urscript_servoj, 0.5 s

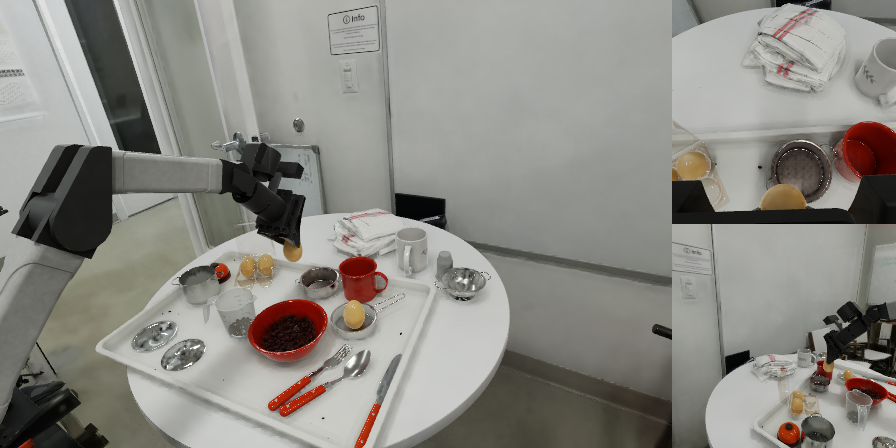R joints 0 138 117 -25 -3 -2, 602 8 168, 69 6 -72, 6 -100 -2, 36. Camera 46 -511 560, 74 51 -43, 52 -85 -12
servoj([-0.0013, 2.4051, 2.0381, -0.4425, -0.0584, -0.0273])
rq_move(132)

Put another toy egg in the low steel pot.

servoj([-0.0222, 2.4386, 2.0202, -0.4122, -0.0069, 0.0031])
rq_move(170)
